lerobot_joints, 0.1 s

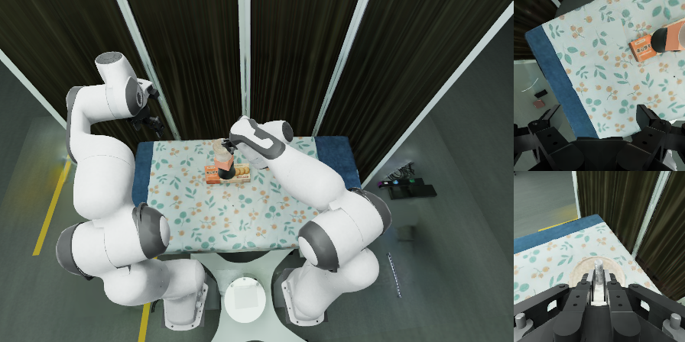R joints 58 -5 -30 -132 68 153 -139, 529 67 316, 33 68 -66, 90 -43 1, 10. L joints 5 -7 5 -107 1 100 -14, 516 349 417, 0 0 -100, -36 -93 0, 85. Camera -106 -23 1238, 47 -3 -88, -3 -100 2
{"right_j1.pos": 57.6, "right_j2.pos": -4.8, "right_j3.pos": -29.8, "right_j4.pos": -131.9, "right_j5.pos": 68.5, "right_j6.pos": 153.2, "right_j7.pos": -139.3, "right_grip.pos": 11, "left_j1.pos": 5.0, "left_j2.pos": -6.6, "left_j3.pos": 5.1, "left_j4.pos": -106.9, "left_j5.pos": 0.9, "left_j6.pos": 100.0, "left_j7.pos": -14.1, "left_grip.pos": 100}

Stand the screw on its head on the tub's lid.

{"right_j1.pos": 57.6, "right_j2.pos": -4.7, "right_j3.pos": -29.8, "right_j4.pos": -131.8, "right_j5.pos": 68.5, "right_j6.pos": 153.2, "right_j7.pos": -139.4, "right_grip.pos": 5, "left_j1.pos": 5.0, "left_j2.pos": -6.6, "left_j3.pos": 5.1, "left_j4.pos": -106.9, "left_j5.pos": 0.9, "left_j6.pos": 100.0, "left_j7.pos": -14.1, "left_grip.pos": 100}
